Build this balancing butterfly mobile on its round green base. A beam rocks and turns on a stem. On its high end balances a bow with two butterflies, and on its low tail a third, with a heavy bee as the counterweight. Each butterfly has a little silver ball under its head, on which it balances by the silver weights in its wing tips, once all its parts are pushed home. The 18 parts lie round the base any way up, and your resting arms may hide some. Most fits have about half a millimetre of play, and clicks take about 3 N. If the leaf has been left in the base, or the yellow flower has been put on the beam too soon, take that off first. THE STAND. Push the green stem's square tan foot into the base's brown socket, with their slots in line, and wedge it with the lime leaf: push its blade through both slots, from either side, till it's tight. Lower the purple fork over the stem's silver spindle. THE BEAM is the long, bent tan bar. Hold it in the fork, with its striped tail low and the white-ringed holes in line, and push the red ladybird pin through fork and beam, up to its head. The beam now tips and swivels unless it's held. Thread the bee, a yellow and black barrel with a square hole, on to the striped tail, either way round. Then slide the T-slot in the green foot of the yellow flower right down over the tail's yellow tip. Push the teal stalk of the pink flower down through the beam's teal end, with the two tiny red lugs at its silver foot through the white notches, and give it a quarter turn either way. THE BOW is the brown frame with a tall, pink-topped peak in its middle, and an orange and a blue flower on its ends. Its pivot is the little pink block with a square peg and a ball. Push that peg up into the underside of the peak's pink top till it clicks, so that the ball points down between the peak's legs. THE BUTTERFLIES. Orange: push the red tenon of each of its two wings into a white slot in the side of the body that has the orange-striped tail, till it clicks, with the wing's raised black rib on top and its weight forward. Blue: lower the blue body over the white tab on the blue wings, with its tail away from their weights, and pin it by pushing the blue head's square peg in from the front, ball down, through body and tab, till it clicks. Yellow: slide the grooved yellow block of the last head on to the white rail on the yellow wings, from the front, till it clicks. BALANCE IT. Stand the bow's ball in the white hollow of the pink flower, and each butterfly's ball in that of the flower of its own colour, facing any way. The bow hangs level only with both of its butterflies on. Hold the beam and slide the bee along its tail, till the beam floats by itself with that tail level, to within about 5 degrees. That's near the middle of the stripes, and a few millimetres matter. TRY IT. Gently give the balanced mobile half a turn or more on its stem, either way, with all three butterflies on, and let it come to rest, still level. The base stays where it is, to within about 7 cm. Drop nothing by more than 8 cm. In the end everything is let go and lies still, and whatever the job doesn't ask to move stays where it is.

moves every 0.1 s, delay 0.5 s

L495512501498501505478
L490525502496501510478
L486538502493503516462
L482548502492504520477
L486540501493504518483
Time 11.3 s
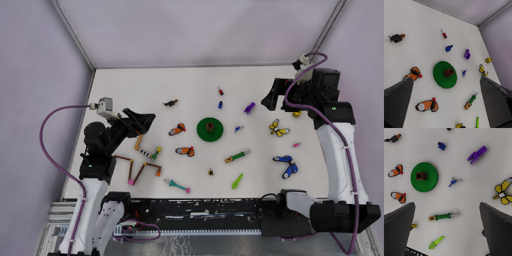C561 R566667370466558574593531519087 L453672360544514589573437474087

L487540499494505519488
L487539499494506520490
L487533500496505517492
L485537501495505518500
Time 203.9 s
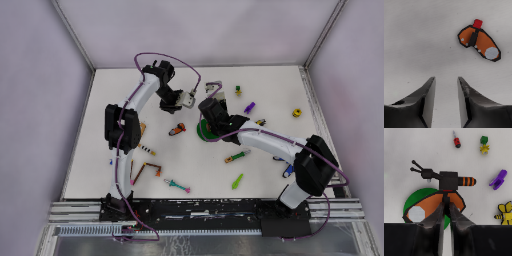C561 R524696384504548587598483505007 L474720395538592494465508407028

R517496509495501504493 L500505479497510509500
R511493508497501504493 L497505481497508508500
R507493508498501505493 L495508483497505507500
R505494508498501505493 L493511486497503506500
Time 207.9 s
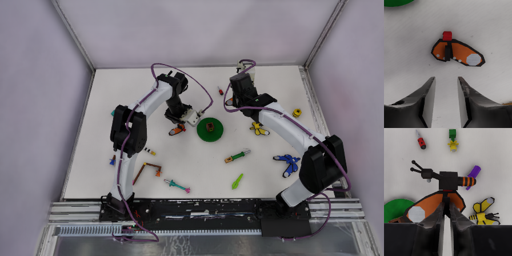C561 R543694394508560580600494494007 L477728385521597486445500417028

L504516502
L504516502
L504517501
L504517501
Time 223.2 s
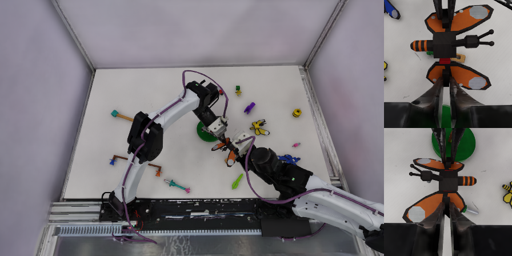C561 R534703338451547573575481563007 L526708350561553441423519439008

R499497502 L498509500501500503493
R497495502 L499507498
R497495502 L499505497
R498495502 L499504496
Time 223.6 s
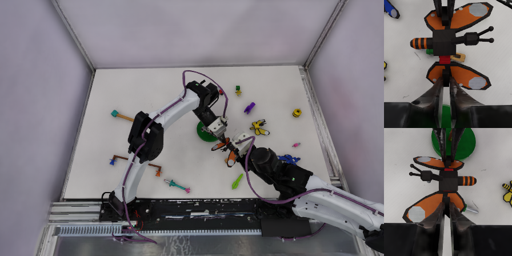C561 R535704337452550572574480564007 L526710351561553441424519438008

R497495502 L500502496
R497496502 L500502497
R498496502
R498498501
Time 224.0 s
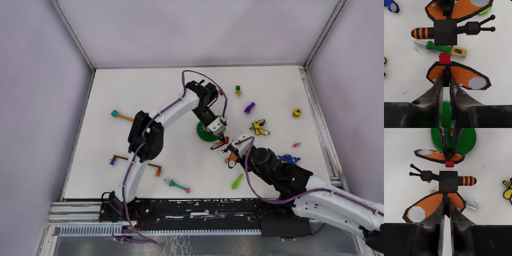C561 R536704337452550572574480564007 L525711352560555442424519438008

hold
hold
hold
hold
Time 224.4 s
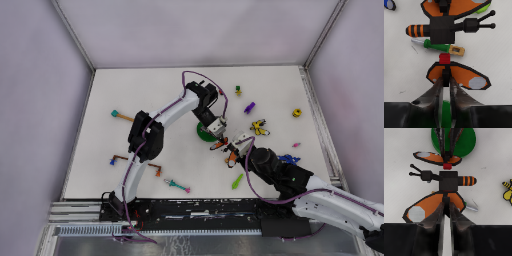C561 R535703337451549572575480564007 L525712352560556442423518438008

hold
L502498497
L503496496
L504494494
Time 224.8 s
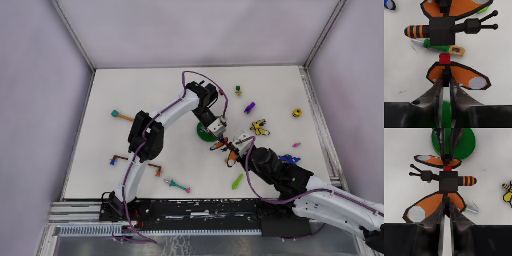C561 R535703338451548573575480564007 L525712352560556442424517438008

L504492494
L504492495
L503491497
L502491498
L501491499
L501491499
L501491499
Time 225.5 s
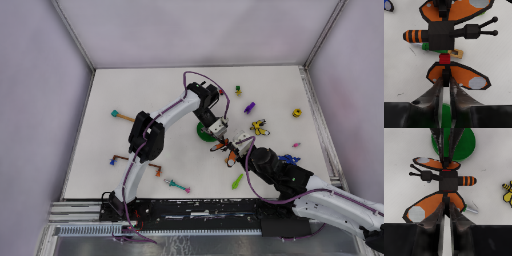C561 R535703338451548573575480564007 L526712351559556441423516438008

L501491499
L501491499
L502491499
L501490499
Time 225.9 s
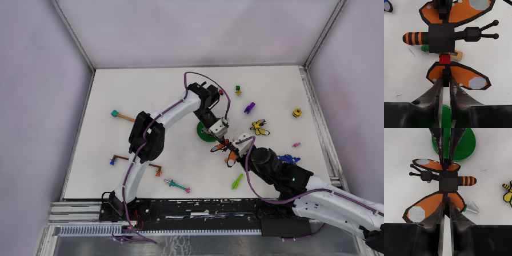C561 R535703338451548573575480564007 L526713350559556441423515438008

L501491500
L500493500
L500497500
hold
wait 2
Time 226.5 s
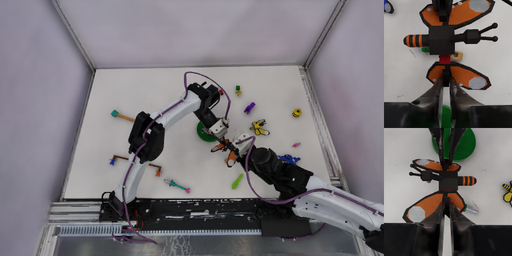C561 R535703338451548573575480564007 L526710350559556442423517438008

hold
hold
L499502502
L497504504
L497503505
L497503505
L499502502
L500502501
L501501501
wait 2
L500501502
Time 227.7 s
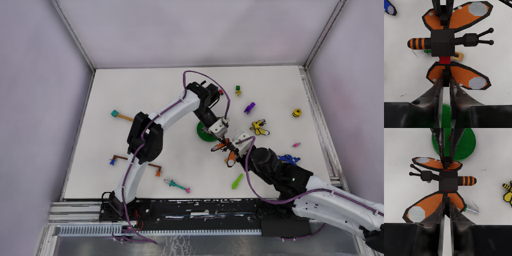C561 R535703338451548573575480564007 L526710350559556442423517438008

L500501502
hold
L499502503
L497503504
L497504504
L498504505501499499493
L498504507501498499493
L499504505
L500503503
L499502501
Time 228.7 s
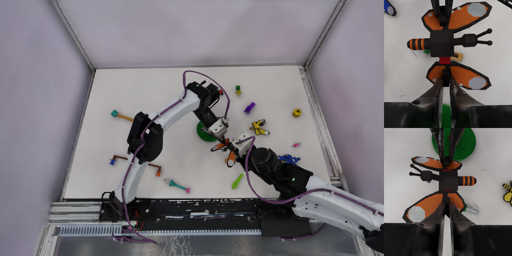C561 R535703338451548573575480564007 L526710350559556442423518439008

L499500500
hold
L499498500
L499497500
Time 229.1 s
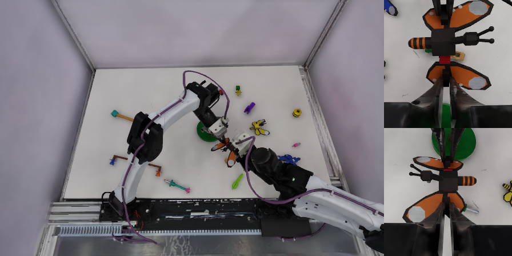C561 R535703338451548572575480564007 L526710350560556442423519439008

L499497500
L499497500
L500496501
L500497501
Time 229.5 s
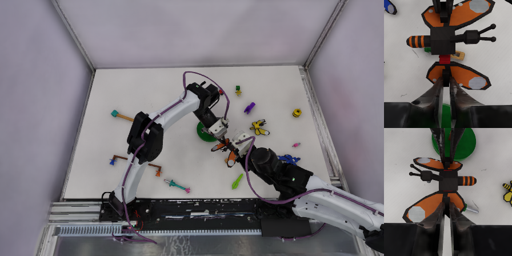C561 R535703338451548572575480564007 L526711350560556442423519438008

hold
hold
hold
hold
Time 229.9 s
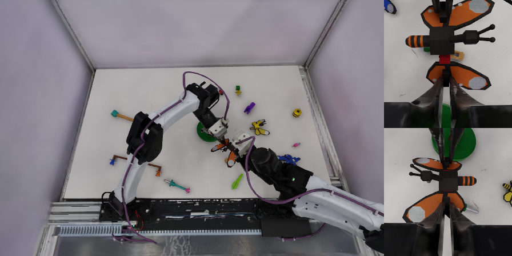C561 R535703338451548572575480564007 L526711350560556443424519438008

L499499500
L499498499
L499497499
L500497498
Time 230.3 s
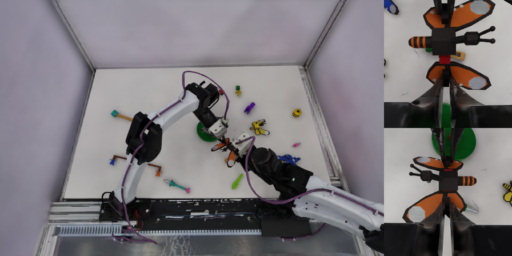C561 R535703338451548572575480564007 L526710350561556443424519438008

L501496497
L501495496
L501496496
L501497496
L501498497
L501498497
L502498497
L502498497
L501498498
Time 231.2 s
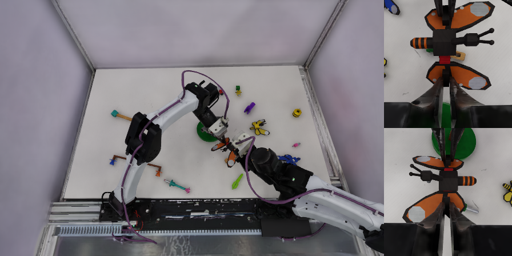C561 R535703338451548572575480564007 L526709350561556444425519437008

L501498499
L501498499
L501498499
L501498499
L501499499
L501498499
L501499499
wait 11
L499501501
L498503503
L497504504
L496505506
L495507508
L495508508
L496509507
L497509506
L497509506
L497509505
L497510505
L497510505
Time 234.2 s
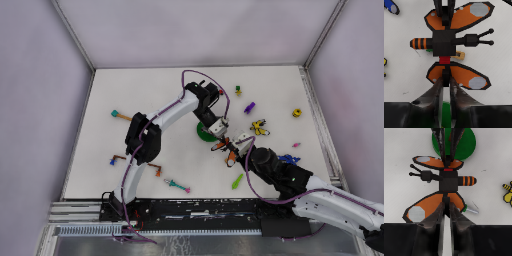C561 R534703338451548573575481564007 L526709350560557444424519438008

L497510505
L497509504
L499508503
R499498501 L500506501
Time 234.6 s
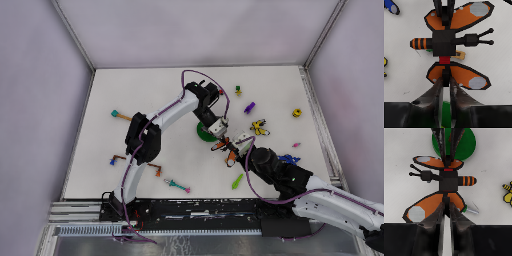C561 R534703338451548573575481564007 L526709350560557444424520438008

R499497501 L501504500
R499497501 L501502500
R499497501
R499497501
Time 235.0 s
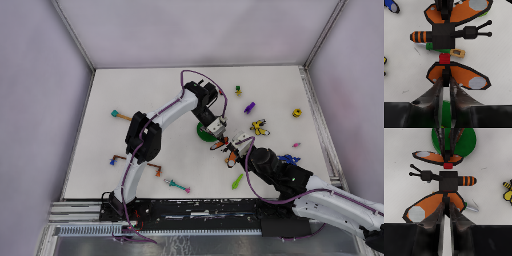C561 R535704337451549572574480564007 L525710352561555443424519437008

R499497501
R499498501
R499497501
R499498501
R499497501
R499498501
R499498501
R499498501
hold
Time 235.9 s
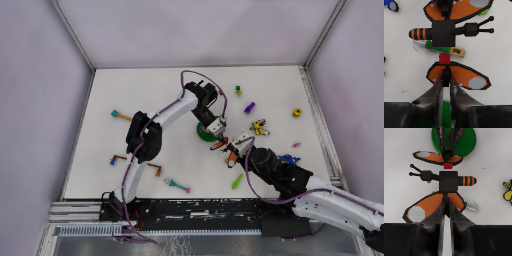C561 R535704337451549572574480564007 L525711352561555443424519437008

hold
hold
hold
L500501498
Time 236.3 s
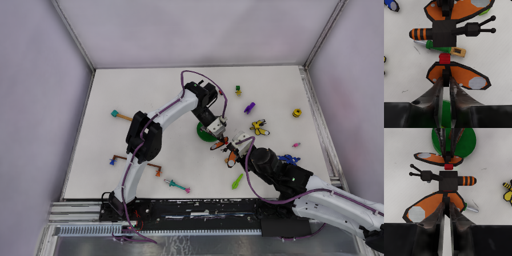C561 R535703337451549572575480564007 L525711352561555443424519437008

L501500497
L502500495
L502499494
L502499493
L501498493
L500497494
L499497495
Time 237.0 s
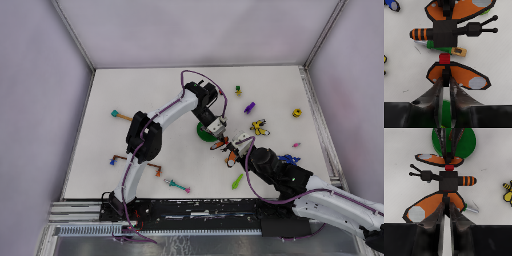C561 R535703338451548572575480564007 L525711352562555444425520437008

L499496496
L499496495
L499495496
L500494497
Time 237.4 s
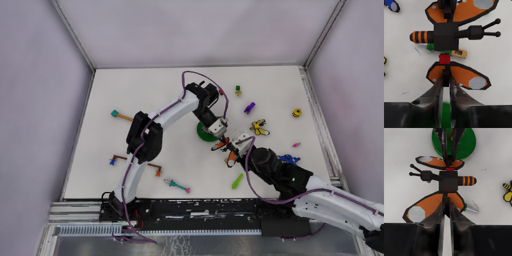C561 R535703338451548572575480564007 L526711351561555444425519437008

L500492499
L500492501
L499493501
L499496501
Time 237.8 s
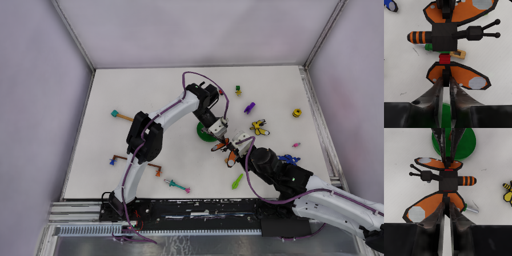C561 R535703338451548572575480564007 L526712350560555443424517437008

hold
L499502501
L499503501
L499503501
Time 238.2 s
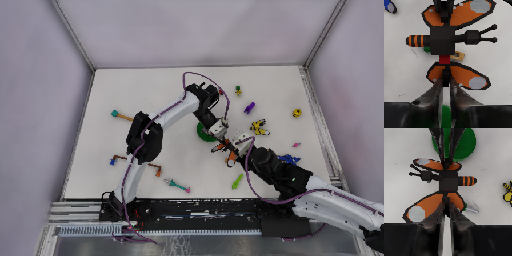C561 R535703338451548572575480564007 L526711350561555443425519437008

L500503501
L500502501
L500502501
L500502500
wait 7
L500501500
L500500500
L500499499
L501499498501500501493
L501498498
L502497497502500501493
L502496496
L503494495502500501493
L502493496
L502492497
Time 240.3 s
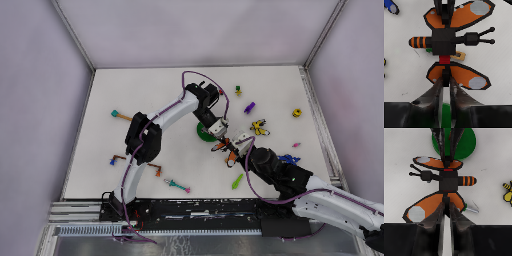C561 R535703338451548572575480564007 L526710350561556444424519437008

L501491498
L501491498
L501491498
L501490498
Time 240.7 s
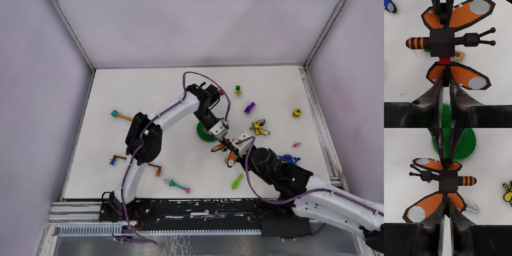C561 R535703338451548572575480564007 L526711350560557444424518438008

L501491498
L501492498
L501494498
L502496498
L502496498
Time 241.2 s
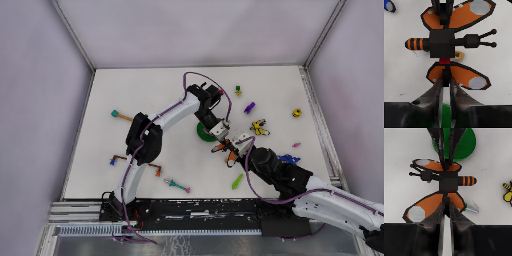C561 R535703338451548572575480564007 L526711349560558444424518438008

L502497498
L502497498
L502497498
L502497498
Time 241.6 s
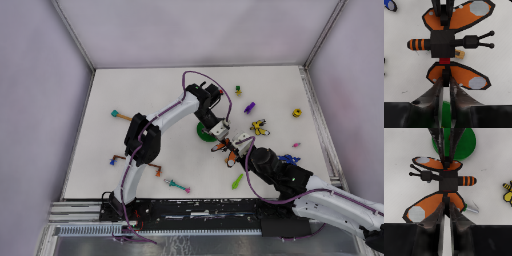C561 R535703338451548572575480564007 L526710350560559446424519438008

L502497498
L502497498
L502497498
L502497498
L502497498
L502497498
L502497498
L502497498
L502497498
L502497498
L501497499
L501496500
L501496500
L500496501
L500496501
R500503500 L500496501
R500503500 L500496501
R500503500 L500496501
R501504500 L500497501
R501504499 L500497501
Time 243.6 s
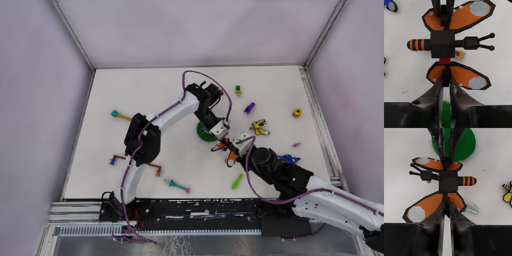C561 R535702338451548573575481564007 L526709350560559446424519438008

R501505499 L501498501
R501505499 L501498501
R501505500
R501506500
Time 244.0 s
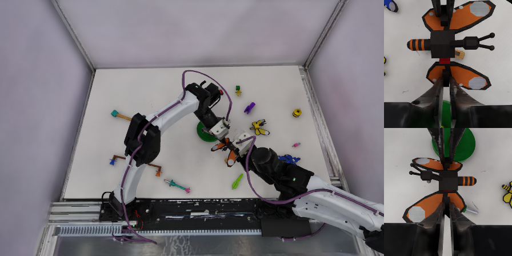C561 R534702338450547573575481564007 L526709350560559446424519437008

R501507499
R501508499498500498493 L501502500
R502508499498500498493 L501502500
R502509499498500497493 L501502500
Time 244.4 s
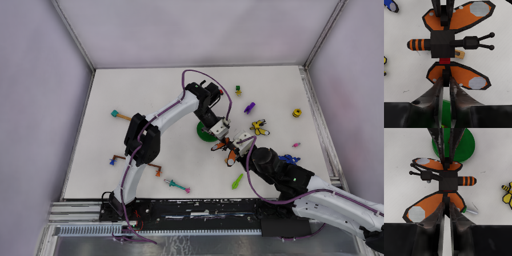C561 R534701338450546573575481563007 L526708350560559446424519438008

R502506497498500497493 L501502500
R503503496498500497493 L501502500
R504500495498500498493 L501502500
R504498494498500498493 L501502500
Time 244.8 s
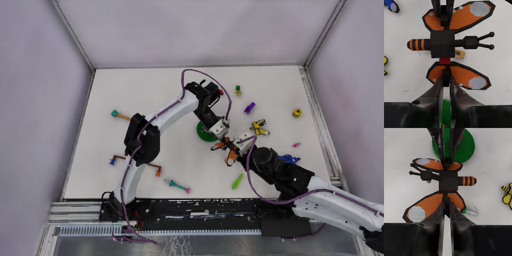C561 R534701338450546573575481563007 L526707350560559446424520438008

R503500494 L500503501
R502501495 L499504502
R501503496 L498506503
R501504496 L498506503501499503493
R501504497 L498506503501499503493
R501504497 L498506503502499503493
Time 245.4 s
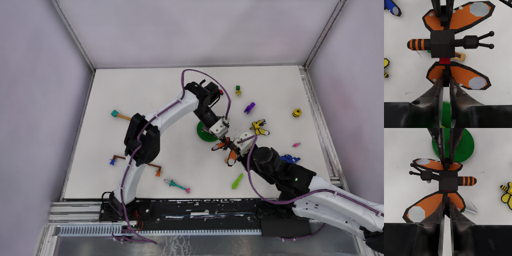C561 R535700337450547573575481564007 L526706349561557444425520438008

R501503497 L498506503502500503493
R501502498 L498507504502500503493
L496507505502499503493
L496506505502499503493
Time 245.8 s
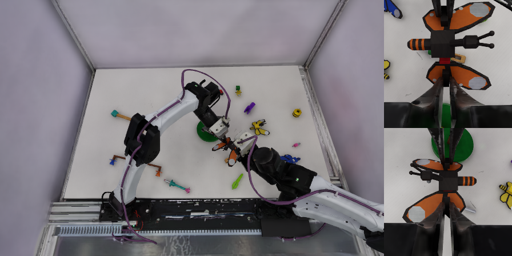C561 R535700337450547573575480564007 L527706349561556444425520438008

L496505505502499503493
L496505505502499503493
L496505505502499503493
L497505504502499503493
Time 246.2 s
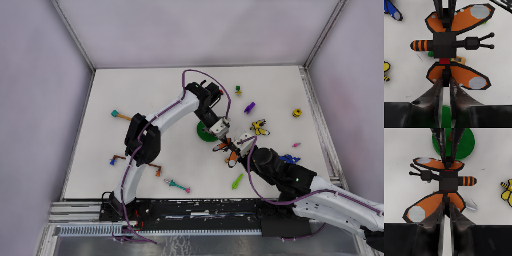C561 R535701336451549572575481564007 L527706349561555443424520438008

L498504502
R498498501 L498503501
R498498501 L499502500
R498498501
